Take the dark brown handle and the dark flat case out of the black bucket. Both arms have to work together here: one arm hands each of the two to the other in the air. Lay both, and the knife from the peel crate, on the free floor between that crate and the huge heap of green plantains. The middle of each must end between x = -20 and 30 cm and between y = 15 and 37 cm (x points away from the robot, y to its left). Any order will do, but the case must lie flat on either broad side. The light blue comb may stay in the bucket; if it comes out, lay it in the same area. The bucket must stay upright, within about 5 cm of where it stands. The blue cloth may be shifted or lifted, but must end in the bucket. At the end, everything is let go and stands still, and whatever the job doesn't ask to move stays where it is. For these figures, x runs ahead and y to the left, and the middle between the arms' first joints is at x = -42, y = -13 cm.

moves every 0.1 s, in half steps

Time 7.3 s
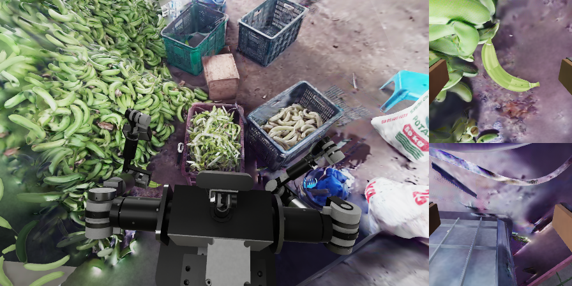C560 R628819390499600500423499436074e579799352 L395819426498600498600502493075e386805370

L504498508502500498500e496498502
L520490527508502494500e487490509
L541480548515502487500e473482518
L560470560519502481500e463472522
L578462561517504475500e456464529
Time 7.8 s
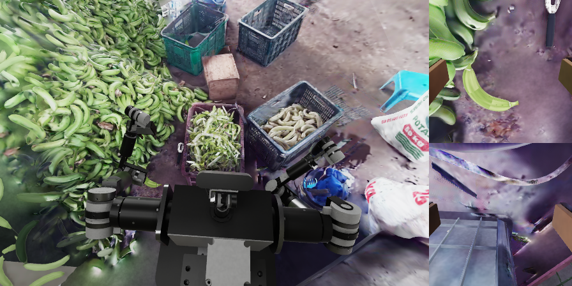C560 R628819390499600500423499436074e579799352 L406814437511599509599490491075e380800374

L591454553514504471500e452458529
L596450536510502467500e450456527
L595448518502500468500e451456525
L588450505496498468500e455456523
L574456495494498472500e461462516
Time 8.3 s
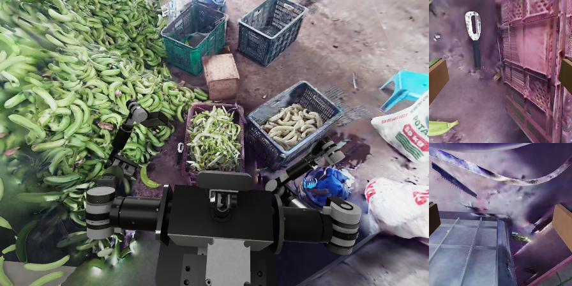C560 R628819390499600500423499436074e579799352 L432801443541590513591460490075e369790380

L552466491493498480500e471470512
L530480492495498488500e482482507
L510494497e492494502
hold
hold
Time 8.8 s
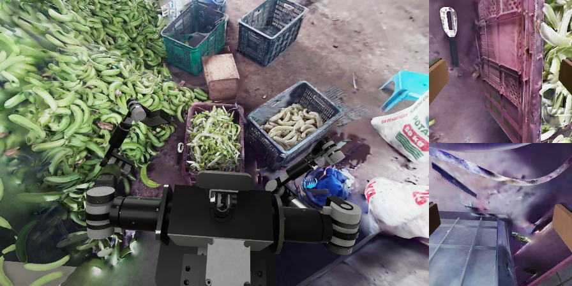C560 R628819390499600500423499436074e579797353 L438797442547587511588453492075e365786382

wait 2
R497474516506500498500e497486514
R489406557517498491500e487450547
R482326591533496482500e477406578
R476272594543498477500e471374588
R472256572547502477500e469364578
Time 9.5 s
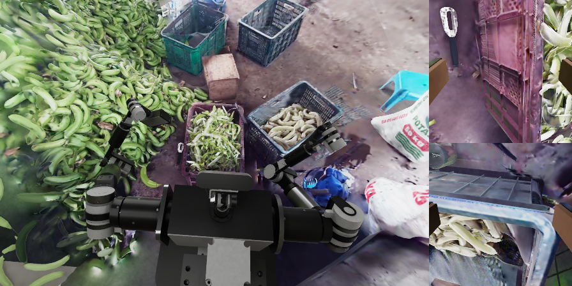C560 R624780407512596525425526439074e575779367 L438797442547587511588453492075e365786382

R475286544543502481500e473378558
R483362517527502488500e484420533
R492444504510502495500e493466512
R498488502
hold
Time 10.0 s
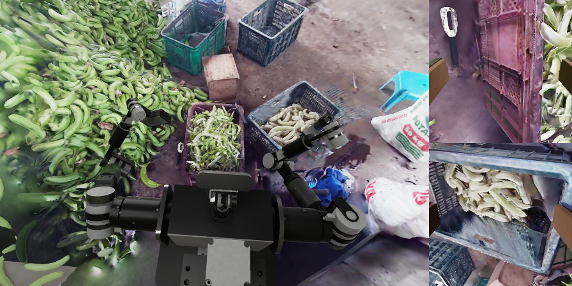C560 R621756411520589540427541445074e572764374 L438797442547587511588453492075e365786382

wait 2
R504500502502498498500e504502502
R518494507504496496500e519504509
R539488514504494492500e539504518
R559482520505490486500e560508524
R576476525507486482500e580512529
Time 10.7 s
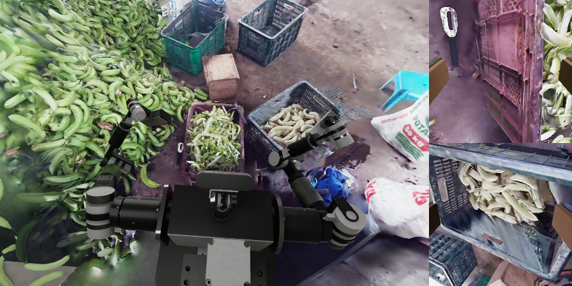C560 R631753415524586545435549442074e582765378 L438797442547587511588453492075e365786382

R592470524509486475500e598512530
R605464520508484471500e614512527
R617458515504482468500e630510522
R629454508502480462500e643508515
R634450498499478458500e654508503
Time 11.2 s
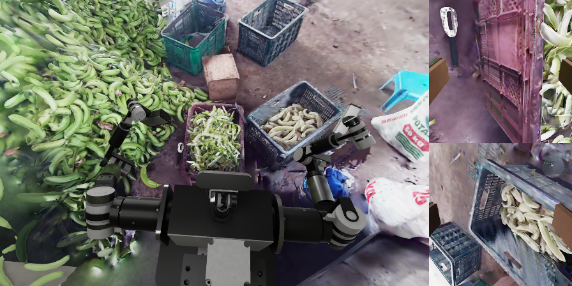C560 R661742419539574555465567435074e615767383 L438797442547587511588453492075e365786382

R635448486497478456500e662504490
R637446474493478452500e667500476
R636446462487480451500e670494460
R631448450481480451500e667488446
R625450440477480451500e660484430
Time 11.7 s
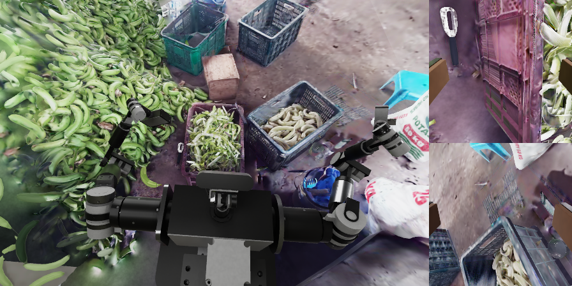C560 R696728410556559559512564424074e659766373 L438797442547587511588453492075e365786382

R616454431475482453500e653482417
R607458421471482456500e640478405
R597462416469484458500e628476396
R585468413467486460500e614474391
R573474413466486464500e597474390
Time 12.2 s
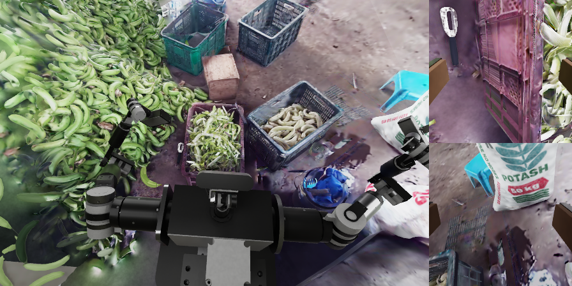C560 R721717389568549554546529416074e693760347 L438797442547587511588453492075e365786382

R563478414468488470500e582472393
R553482419470490476500e566472398
R542486425471492480500e554474407
R532490436475494483500e541478419
R525492448481494487500e528484434
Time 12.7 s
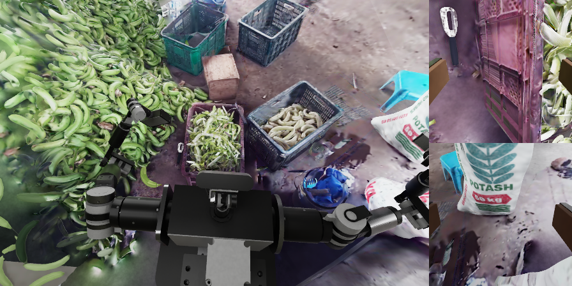C560 R732714370573548548557497418075e708754324 L438797442547587511588453492075e365786382

R518496461485496491500e519490451
R511498477492498494500e510494471
R504498492e503498490
hold
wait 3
R502502498e502500496
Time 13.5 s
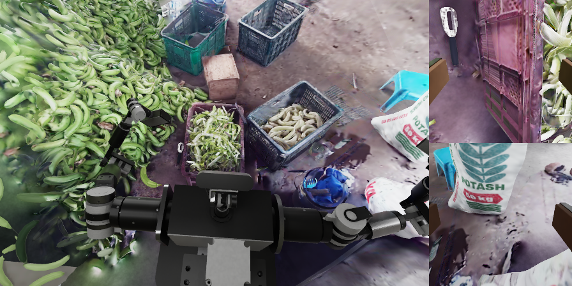C560 R734713366574548547558490419075e711752317 L438797442547587511588453492075e365786382

R506508494496500498500e503502484
R511514487492500496500e506502470
R515518481486498495500e509502455
R519522475482496495500e512498441
R522522469480496493500e513494425
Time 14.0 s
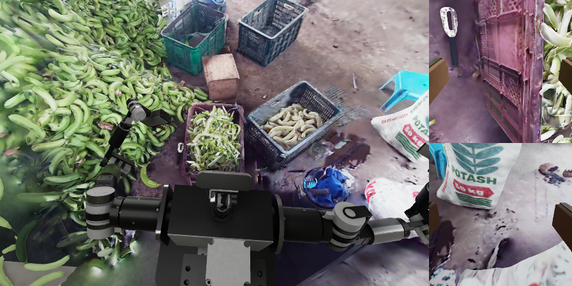C560 R738717362575550543559479422075e713752306 L438797442547587511588453492075e365786382

R524522464475496491500e513486415
R522520461471494490500e512474407
R518516461467492490500e510460401
R512510461465492490500e508442401
R506502464463490488500e502424404
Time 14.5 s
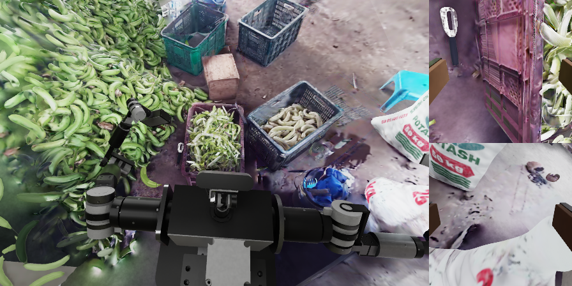C560 R742721352577554534561452437075e715741281 L438797442547587511588453492075e365786382

R498494472461486488500e496406408
R489490483457484489500e491388422
R478486493455482489500e484372441
R464486508455480489500e477360459
R451488523453476491500e471352484
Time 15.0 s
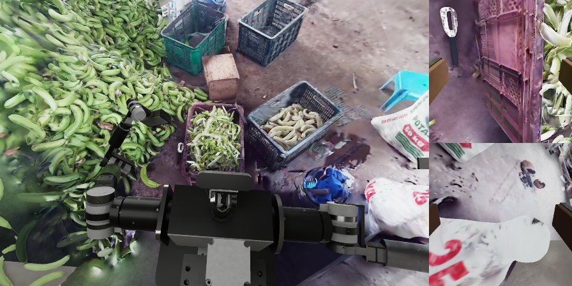C560 R735718351577558525564428473075e711710266 L438797442547587511588453492075e365786382

R438494538451474493500e463346512
R425504551452474495500e456346541
R411520560450472497500e450352569
R400538566448470501500e444364594
R388556569448470503500e437380618
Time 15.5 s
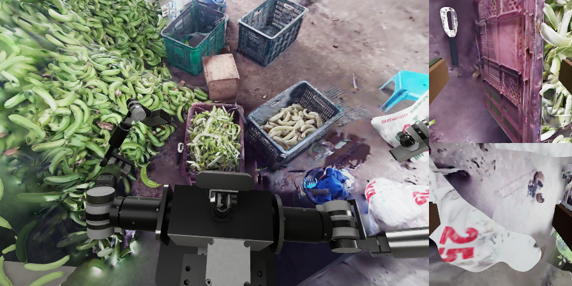C560 R712724367572567517563427526075e698672282 L438797442547587511588453492075e365786382

R380574565448470505500e432402638
R371590558448472509500e429424651
R364604544449474513500e424448659
R361616528449474513500e422472661
R360620511451476515500e422494659
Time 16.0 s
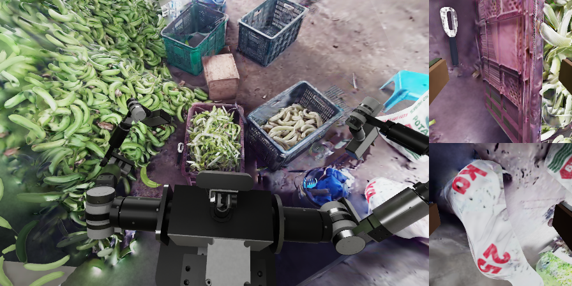C560 R675751378561579499557457570075e679657321 L438797442547587511588453492075e365786382

R363622494451478517500e423514651
R367618480453482517500e423530643
R374610466457484515500e426542631
R383600455461486514500e431550612
R395588448465488514500e438552596
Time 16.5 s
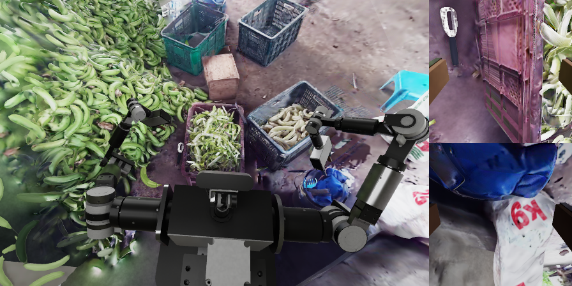C560 R641780370550583474548498588075e660665355 L438797442547587511588453492075e365786382

R409572447469490514500e447552579
R423558451473494512500e454548563
R439544460479496509500e461542550
R456530469484496507500e472532534
R475516481492498502500e483518519
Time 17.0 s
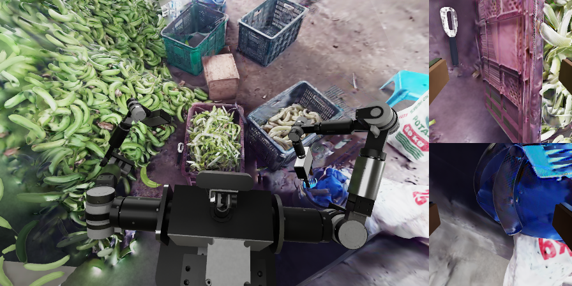C560 R624793360544580460543520588075e650676369 L438797442547587511588453492075e365786382

R492506494e493508508
hold
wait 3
R510510495500500500494
R520520493500500500494
R535534486498502500488
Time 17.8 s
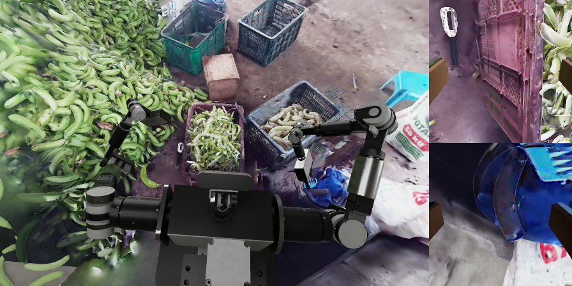C560 R627796358544580460543520588067e651678370 L438797442547587511588453492075e365786382

R547548481498502500488
R547548479500502500489
R543544479500502500493
R531534484
R521526487
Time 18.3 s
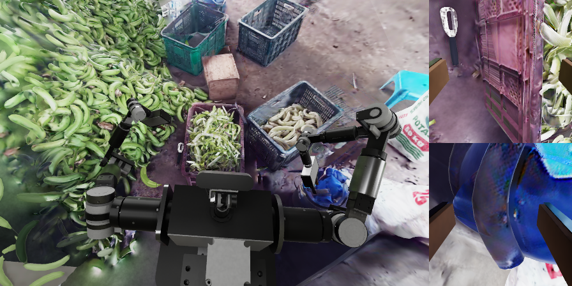C560 R637807354543580459544520587054e658684371 L438797442547587511588453492075e365786382

R513522489
R511518489
R507512492
R506510494
R504506498500500500494
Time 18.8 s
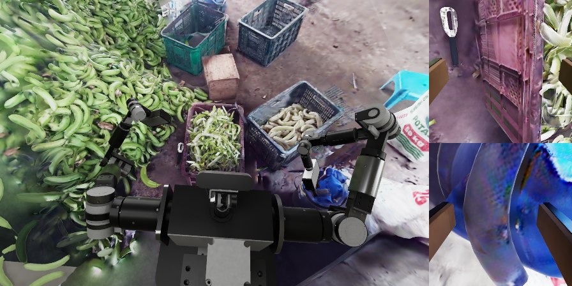C560 R639811352543580459544521587052e659686372 L438797442547587511588453492075e365786382

R502500498500500500494
R500500500500500500488
R500500500500500500488
R500500500500500500488
R500500500498500500488
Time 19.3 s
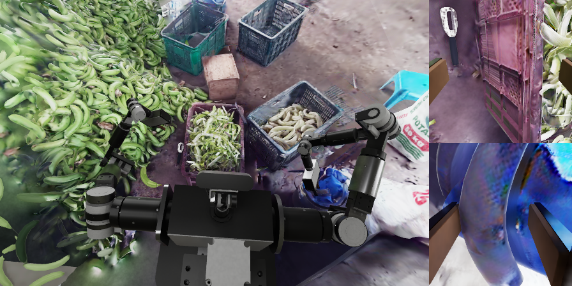C560 R639811352543580459544521587042e659686372 L438797442547587511588453492075e365786382

R500500500498500500494
R500500500500500500494
R500500500500500500494
R500500500500500500504
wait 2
R498490502
R496482504
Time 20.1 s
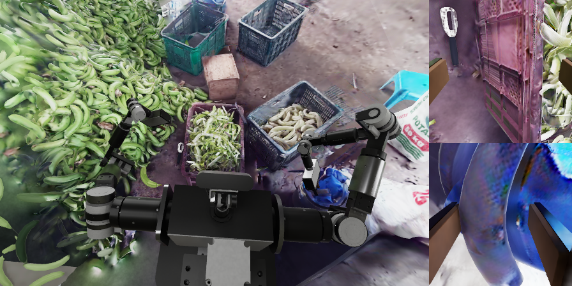C560 R639810352543580459544521587042e658685371 L438797442547587511588453492075e365786382

R481458515
R467438524
R448434535502492504500
R432434542505486510500
R416452543509472517500
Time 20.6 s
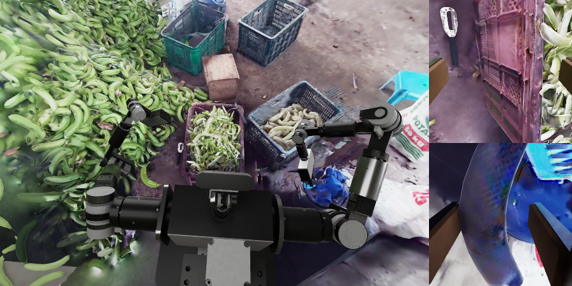C560 R626795360542583464536521591042e653676368 L438797442547587511588453492075e365786382

R406470544511458523500
R403476544510454525500
R402478542512454525500
R402480542512454527500
R402478542512454527500
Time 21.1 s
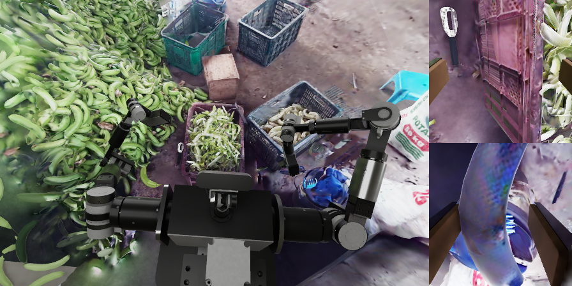C560 R599789372530595489489514598042e646671368 L438797442547587511588453492075e365786382

R400478542512454525500
R400478540512452525500
R400480540512454527500 L518486497496504492476
R402478542510454527500 L538470492491508485476
R402478542510454527500 L567446488484514471490
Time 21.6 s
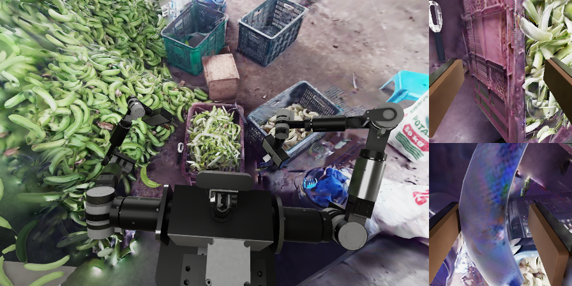C560 R572783384505600508445496584042e644673369 L444793441556583504583445491053e368785384

R400480540512454527500 L589428485477520459500
R402480540512454527500 L597420482477522457500
R402478540512456525500 L599420482477520457500
R402478540510456525500e499538524 L599418482475520455500
R400478538510454527500 L599418480477522455500
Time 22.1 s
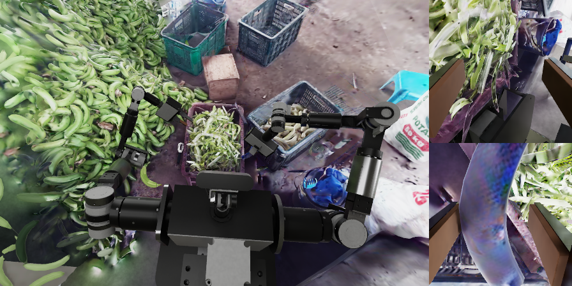C560 R545777395474596514419471551042e644682375 L470772435582552474552415493052e385782390

R400480538510454527500 L603434474482518463500
R402480538510454527500 L604448470484514469500
R402480538510456527500 L606472459491508479500
R404480538510456525500 L609492451497502488500
R427486526507468520500 L584500459500502492500
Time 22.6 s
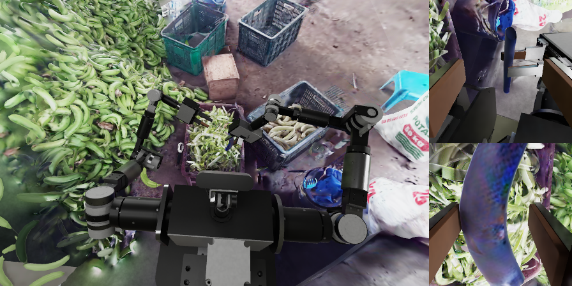C560 R519771405448585506416447511042e641700383 L498763426588531463532405498052e403785388

R449490517505480514500 L556500471500502494500
R475494510502490506500 L527500486
R494500502 L508500496e494500500
Le490498503
hold
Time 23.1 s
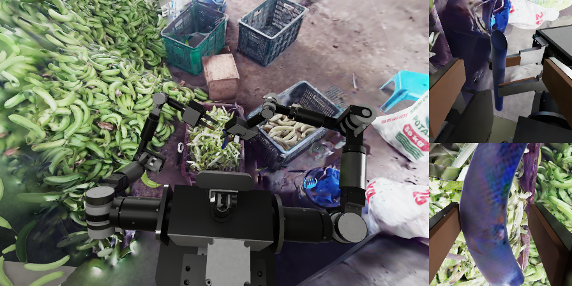C560 R514770407444583504417444504042e639705385 L503763423588529463530405498052e407787387

hold
hold
L512506495500500500494
L523510491500500500494
L541518483
L555524479498500500500
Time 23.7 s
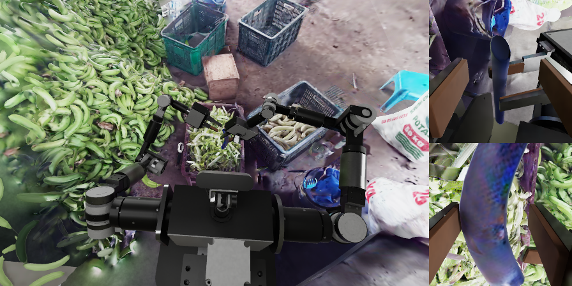C560 R514770407444583504417444504042e639705385 L510766421588529463530405498047e409788386

L551520479e506508494
L541516481e494504500
L525514488
L518508493
L508502496498500500494
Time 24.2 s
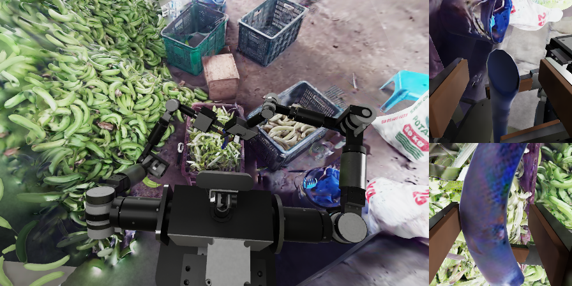C560 R514770407444583504417444504042e639705385 L518769418588529463530405499045e411789385

L502500498500500500494e490500503
L500502500500500500488e488498503
L500502500500500500488
L500500500500500500488
L500500500500500500488
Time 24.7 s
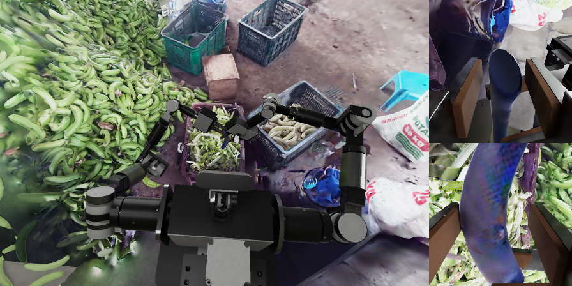C560 R514770407444583504417444504042e639705385 L518769417588528463530405499026e410789385

L500500500500500500488
L500500500500500500488
L500500500500500500489
L500500500500500500491
L500500500500500500494
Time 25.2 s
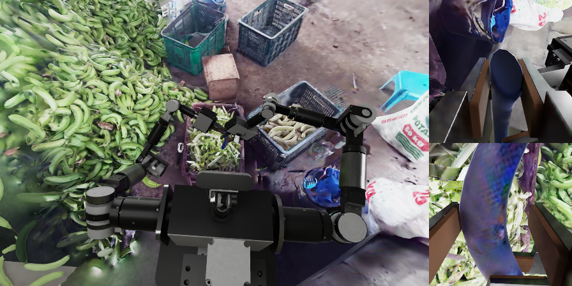C560 R514770407444583504417444504042e639705385 L518769417588529463531405499018e410789385

L500500500500500500494
L500500500500500500504
hold
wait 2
R500500500500500500519
R500500500500500500518
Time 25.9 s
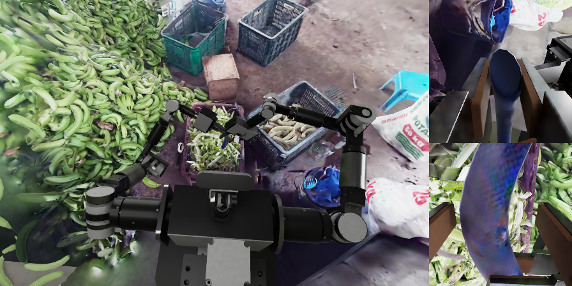C560 R514770407444583504417444504056e639705385 L518769417588528463530405499017e410789385

R500500500500500500507
hold
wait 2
R512482499
R526464498
R550454497490512499500 L480498507
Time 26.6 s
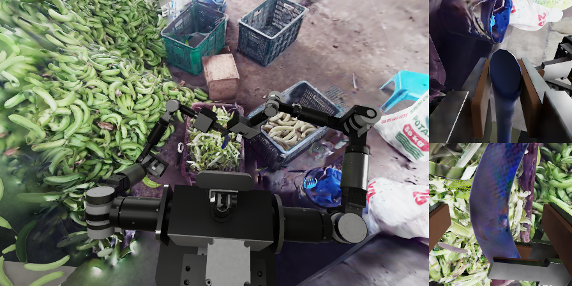C560 R519766406444583503417444507060e643703383 L518769418588529463531405499017e409788385

R570454496480524495500 L459496515e461490512
R582478497467542492500 L428492528502498504500e439482520
R588504495455556489500 L400492538502500508500
R590514495453558487500 L390496539501500512500
R590514495453558487500 L390502537501498516500
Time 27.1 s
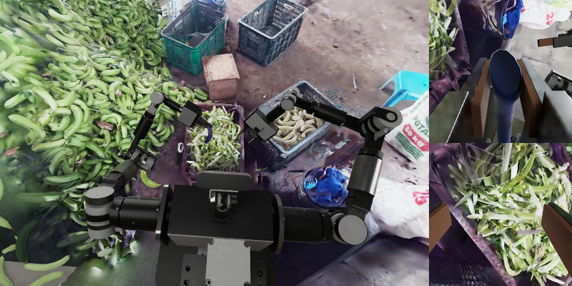C560 R541764404452588495429465561060e656696377 L495768425586535463537407498017e394783390

R590512495451560489500 L390516531504498526500
R590514495451560489500 L389528525504500536500
R592514494451560487500 L387532523502500538500
R590514495451560487500 L387532523502498538500
R592516494453558487500 L389534523502498538500
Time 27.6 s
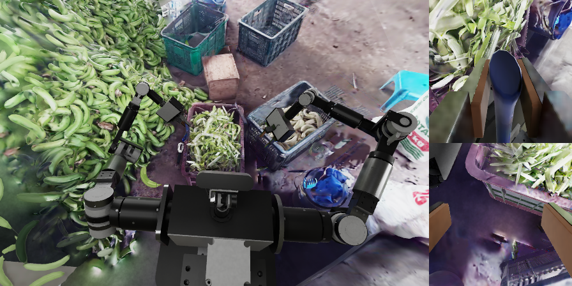C560 R563767402455587481469505595060e667696371 L467775431572560464563422496017e378772394

R596518494455556485500 L389532523502500538500
R604524494461552480494 L389532523504500538500
R610528491466548476494 L391534523504498538500
R614530491468544474488 L412554509502498534500
R616532491470544472488 L434574498502500532500e485514491
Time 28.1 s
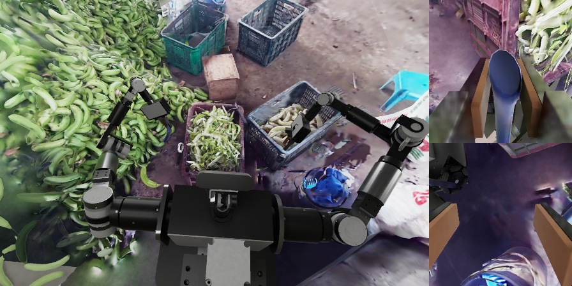C560 R595775399462587468525543587047e679696362 L437789436544583467587452495017e367763395

R616532493470544472488 L457596485502500528500e495538482
R616532491468544474488 L475608478501500524500
R616534491468544474488 L476616473499500524500
R616534491470542474489 L478616473499500524500
R616532491470544472493 L478614473501500524500
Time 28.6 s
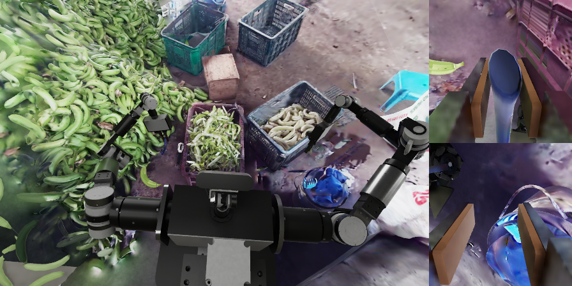C560 R627783396469585457568551553027e685697357 L430818430523592468596474494017e365775389

R616532491468544472500 L478614473501500524500
R610534491470542474500 L482614471499500520500
R606534492470542472500 L486614469499500516500
R580534493474542470500 L492614466499500514500
R554536495478540469500 L494614464499500512500
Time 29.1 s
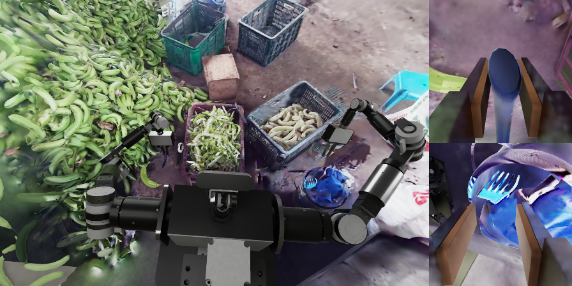C560 R652792394472580447593537507026e686702358 L426848423508595469599490495017e366786382

R540536496478536469500 L496614464501500510500
R532536498480536469500 L496614464501502510500
R528536498480536469500 L496600468499502510500
R528534496480536469500 L496586474498500508500
R520526497487526477500 L499564486e522536475
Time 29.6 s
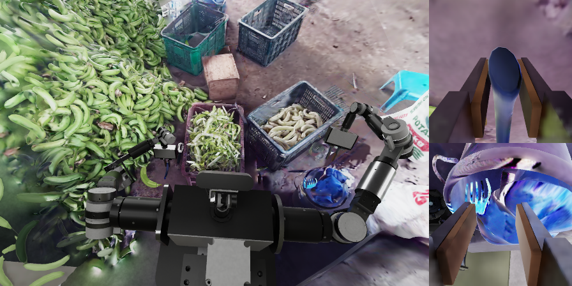C560 R661801393476577441595507470026e683707363 L425874416500595469600498494017e369796376

R514518499491516485500 L500548492e521530479
R506510500494508492500 L502532496
L500520498
L500510498
hold
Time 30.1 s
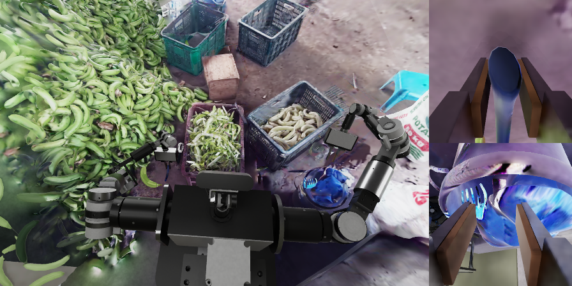C560 R662803393476576440594502465026e682709364 L425881415500595469600498494017e372800373

hold
hold
R500510494 L500500500500500500540
R497520486 L500500500500500500540
R495532476502500498500 L500494502500500500530
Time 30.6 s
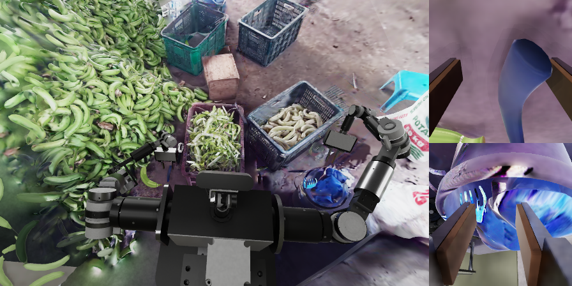C560 R661806391476577440594501465026e683709364 L425881415500595469600498494059e372799373

R492542470 L500486502500500500511
R492536472 L500470504
R493528476 L500458506
R495518484 L500444508e496492506
R497512490 L501434510e496490508
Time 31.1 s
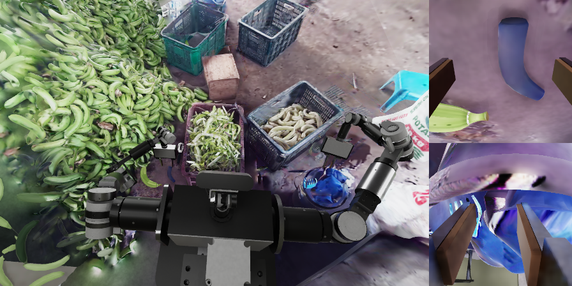C560 R659814386477577441594501465026e685710362 L425870416499595468600499494066e371798375

R500506496 L502448508
L502462506
L500480504
L500494502
hold
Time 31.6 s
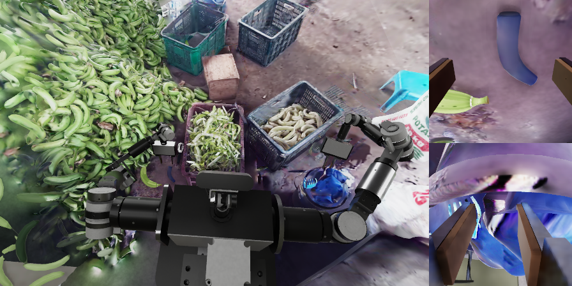C560 R659814385477577440594501465026e685711361 L425863417500595469600498494066e371796376

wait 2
R498502498
R498504496
R500502496
R500502498
R498504498
R498504498
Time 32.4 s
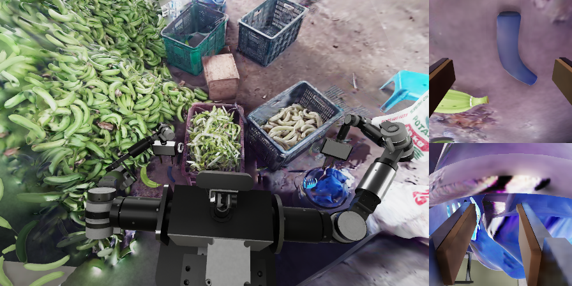C560 R659815385477577440594501465026e686711361 L425863417500595469600498494066e371796376

R498502498
R498502496500502500500
R500502496
R500502498
R498504498
R500500500
R500500500
R500500500
R500498502
R500496502
hold
